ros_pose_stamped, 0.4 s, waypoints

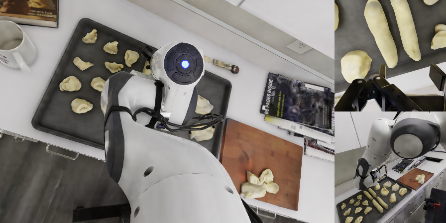R 722 -2 99, 37 -17 -91, 61 78 11, 69. Camera 449 200 724, 19 -32 -93, -7 -95 32
pose: {position: {x: 0.7222, y: -0.0015, z: 0.0993}, orientation: {x: 0.329, y: 0.921, z: -0.015, w: 0.209}}
gripper: {position: 0.0688}

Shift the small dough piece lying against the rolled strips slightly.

pose: {position: {x: 0.7685, y: 0.0931, z: 0.0909}, orientation: {x: 0.372, y: 0.901, z: -0.087, w: 0.207}}
gripper: {position: 0.0684}
